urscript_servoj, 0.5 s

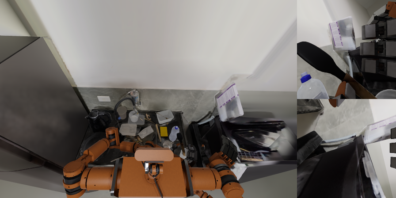R joints 65 -63 -125 -117 -126 101 121, 245 -483 315, 79 -1 -61, 0 100 -3, 114, tips -129 -30 147, -227 -163 111, -204 -195 107, -175 -221 96. L joints -143 -109 -7 92 114 39 115, 258 -269 296, 95 -29 12, -32 -84 44, 46, tips -133 61 128, -142 114 128, -116 140 127, -90 162 115. Camera -120 35 1258, 68 -2 -74, 0 -100 3
servoj([1.1352, -1.0985, -2.1741, -2.0482, -2.2046, 1.7630, 2.1182]) # right
rq_move(0) # right
set_thumb([-0.129, -0.030, 0.147]) # right
set_index([-0.227, -0.163, 0.111]) # right
set_middle([-0.204, -0.195, 0.107]) # right
set_ring([-0.175, -0.221, 0.096]) # right
servoj([-2.5036, -1.9011, -0.1192, 1.6056, 1.9942, 0.6866, 2.0077]) # left
rq_move(157) # left
set_thumb([-0.133, 0.061, 0.128]) # left
set_index([-0.142, 0.114, 0.128]) # left
set_middle([-0.116, 0.140, 0.127]) # left
set_ring([-0.090, 0.162, 0.115]) # left

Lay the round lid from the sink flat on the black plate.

set_index([-0.226, -0.162, 0.111]) # right
set_middle([-0.204, -0.195, 0.108]) # right
set_ring([-0.175, -0.220, 0.096]) # right
servoj([-2.4933, -1.8556, -0.1103, 1.7474, 2.1008, 0.7239, 1.8715]) # left
rq_move(135) # left
set_thumb([-0.132, 0.058, 0.130]) # left
set_index([-0.153, 0.124, 0.128]) # left
set_middle([-0.127, 0.151, 0.128]) # left
set_ring([-0.101, 0.173, 0.116]) # left
